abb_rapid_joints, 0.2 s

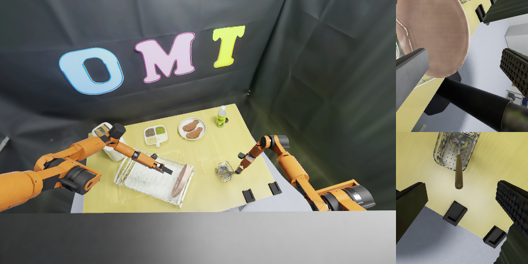R joints 131 -85 -111 -31 25 64 -46, 493 -253 221, 10 10 -99, 76 -65 1, 72. L joints -124 -93 115 -16 -70 64 46, 439 141 280, -16 -72 -68, -37 -59 71, 73. Torso joints 393. Base. Camera 58 2 1200, 57 -2 -82, -1 -100 1
T_ROB_R: MoveAbsJ [131.4,-84.5,-110.7,-30.7,24.6,64.1,-46.1], vmax, fine, tool0;
T_ROB_R: g_MoveTo 72.4;
T_ROB_L: MoveAbsJ [-123.5,-92.8,115.3,-16.4,-70.3,63.6,46.0], vmax, fine, tool0;
T_ROB_L: g_MoveTo 72.6;
Set_torso [393.3];
Set_base [0.0,0.0,0.0];

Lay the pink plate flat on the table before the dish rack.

T_ROB_R: MoveAbsJ [131.4,-84.6,-110.8,-32.6,24.3,66.0,-46.1], vmax, fine, tool0;
T_ROB_L: MoveAbsJ [-124.0,-92.9,115.3,-16.4,-70.6,64.9,46.1], vmax, fine, tool0;
Set_torso [383.9];
